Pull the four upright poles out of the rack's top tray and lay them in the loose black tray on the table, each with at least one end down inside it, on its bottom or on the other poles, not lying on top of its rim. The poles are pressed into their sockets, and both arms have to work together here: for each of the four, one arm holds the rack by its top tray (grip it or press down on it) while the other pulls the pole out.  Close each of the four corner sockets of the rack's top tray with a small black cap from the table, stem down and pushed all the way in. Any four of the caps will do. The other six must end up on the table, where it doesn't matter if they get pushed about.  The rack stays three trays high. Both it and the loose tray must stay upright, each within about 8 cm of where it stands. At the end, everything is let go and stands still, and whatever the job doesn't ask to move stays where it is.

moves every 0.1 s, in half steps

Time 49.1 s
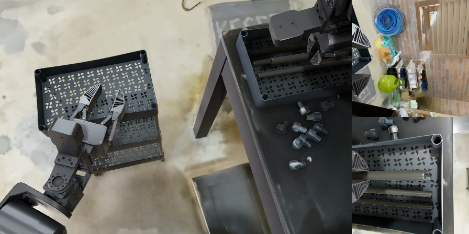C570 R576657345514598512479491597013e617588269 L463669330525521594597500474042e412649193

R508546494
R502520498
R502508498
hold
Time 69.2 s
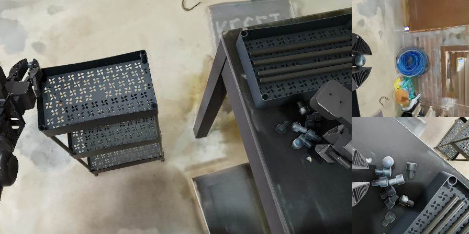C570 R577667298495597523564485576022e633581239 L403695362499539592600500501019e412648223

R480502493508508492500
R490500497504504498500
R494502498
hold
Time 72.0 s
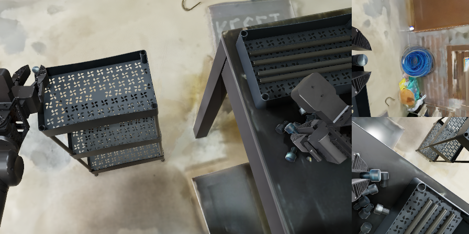C570 R562666304481593531568489573010e632588243 L403702361499542591600501501034e413648224

R393476554516496533491 L499458484
R391488550514496531491 L505454484502502496500
R391494550512496531491 L513456485500506494500
R391500550512498529491 L531454486496510492500
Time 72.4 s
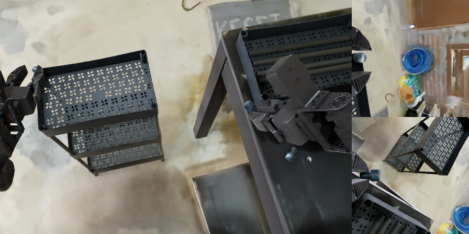C570 R539663315461583540567497574010e627599248 L405696358502544590600498499034e410648219

R391502550512498529491e458586532 L545450484495514488500
R391508548512498529491e452590527 L565446485495518484505
R391508550513498527491 L571448484493520482505
R391514550513498525491 L581448484493520482500
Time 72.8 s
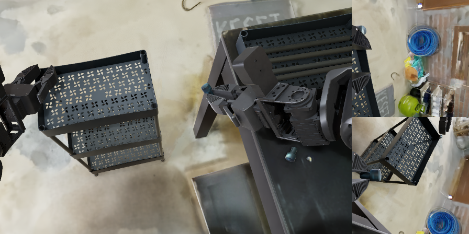C570 R517665326445569546566502575010e618616254 L418688354519549585598484487038e406646217

R391516548513498525491 L579448486493520484500
R395522548513498525491 L583448488495520482500
R395526546513498523491 L581448488495520482500
R397532547515500521491e420572506 L585452487495520484500
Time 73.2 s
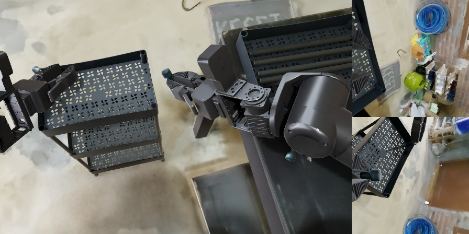C570 R498668335435555551564505576010e606628258 L432682350535550579593472477038e405645219

R395534546515500519491e412570503 L585452489497518486500
R400544543515500517491 L583458490497516486500
R403548547517500515491 L577462490497514488500
R412554541515502513491 L560468493500510492500
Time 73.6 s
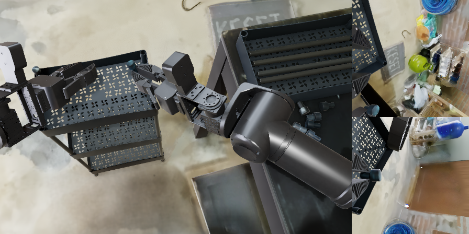C570 R474676346428537558563503577010e586641259 L449675348549549572587461468038e407646222

R418554540515504511491 L550472495502508494500
R444542529512502507491 L536482494502506496500
R467532518508502502491 L526484497
R491512518 L514488499
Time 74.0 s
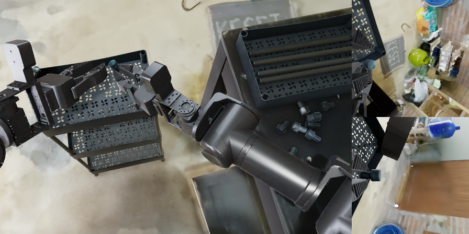C570 R463684350427530561564500577010e573645259 L455673347552548571585460466038e408646223

R498502506 L510490499
R504494506 L506490498
R504494506 L504490498
R504494506 L502494500
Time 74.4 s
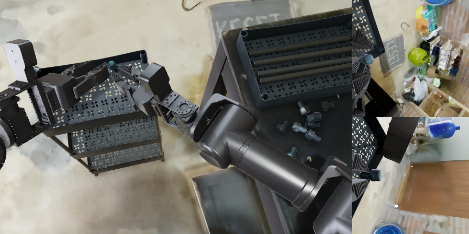C570 R463684350427529561564499577010e572646259 L455672347552548571585460465038e408646223

R504496506
R504496506
R502498504
hold
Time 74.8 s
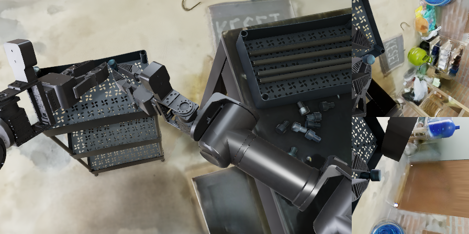C570 R463684351427529562564499576010e572646260 L456672347552548571585460465038e409646223

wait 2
L505506510498502500500
L511514521
L514526529496500498500
L520530531
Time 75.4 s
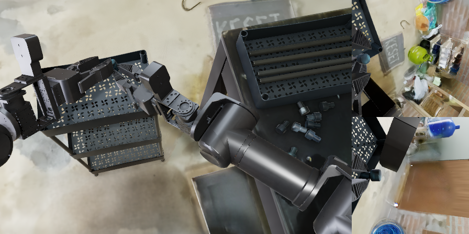C570 R463684351427529562565499576010e572646260 L458674351553548570584459464038e410646227

L518526529
L515522523
L505518512498500500462
L502512506498500500462
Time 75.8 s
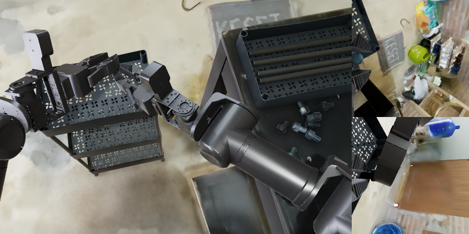C570 R463684351427529562565499576010e572646260 L461676354553548570584459464024e413646231

L498510502498500500472
L502506500498500500483
L502508498498500500483
L502508498498500500483
L502508498
L502506498
L502506498
L502504498
L502504498
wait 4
R500496498500498500525
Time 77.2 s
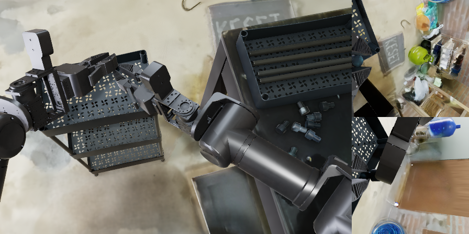C570 R464684351427530562565499576012e572645260 L461677355553548570584459465019e413646231

R500496498500498500525
R500496498500500500521
R508498506500502500508 L496500502
R518494499 L494500502
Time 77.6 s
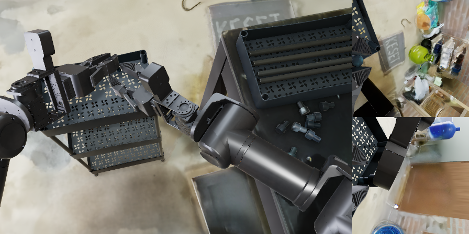C570 R463684349426529561563500577033e573645259 L462677354554548569583458464019e413646231

R529490490 L494500502
R554480473500498500500 L490490505
R574480456500492498500 L485472509
R601470449500480496500 L464458504508498502490
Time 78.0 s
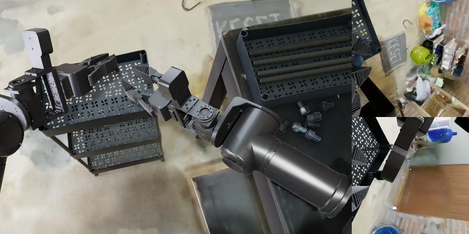C570 R473678343423528557559500581034e586642256 L459676354553549569584458465019e412646230

R613458446500470496500 L446454493514498507490
R629452455502468494500 L424464468517498511490
R627452455502468494500 L409474449521498513490
R628456459502468492500 L399492436521496515490
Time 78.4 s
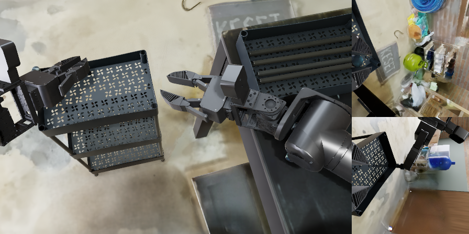C570 R497667332412529536537497593034e610629251 L443672347548545576588469463019e403643218

R630460461500468492500e580426464 L406504431519496517490
R634466463500468492500e568428464 L410518427515494519490
R636468463500470492500 L412524425515492519490
R640478463499472490500 L422540426513492519490e499488404
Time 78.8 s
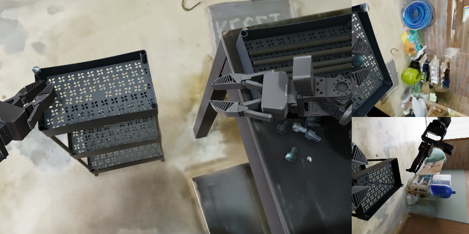C570 R522659322406533513512496599034e623614245 L423677333537542583593486465019e397639199

R638484463499472490500 L428554426511490521490e511492412
R638498461499476488500 L447566439507488518490
R640506459499478488500 L457580450503486518490
R639522455497480486500 L479566473501492510490
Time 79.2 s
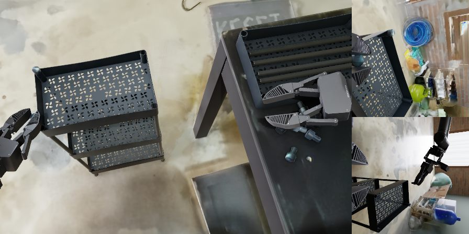C570 R548657312408538493491496600034e629603241 L413691322525543587596500472019e400639187

R636534457495484486500 L497546490
R618544460495490486500e507494482 L500516502
R602550463497496488500 L500500504
R569538476496498492500 L500492506
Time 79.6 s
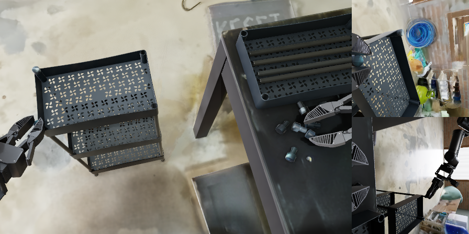C570 R568663304412544485482498598034e631601239 L413696321524543587596501473019e402641186

R547530484496500494500 L500492506
R524514495 L500492506
R512508499 L500494504
R506504500 L500496502
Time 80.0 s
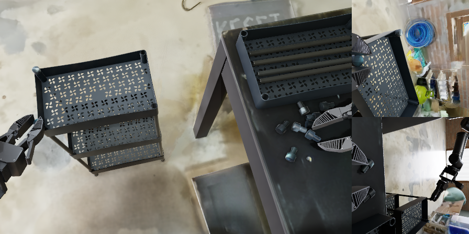C570 R573667302413546484482500598034e631601238 L413695322524543587596501473019e402641187

R506504500
R506502500
R506502500
R504502500
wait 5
R502496502498504492500
R502490504497510486500
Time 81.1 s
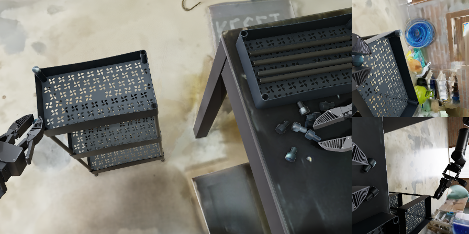C570 R574667303414548486484501599034e631600238 L413695322524543587596501473019e402641187

R504480504491520474500
R504478502486530461500
R508482496483536449493
R509490490483540445493
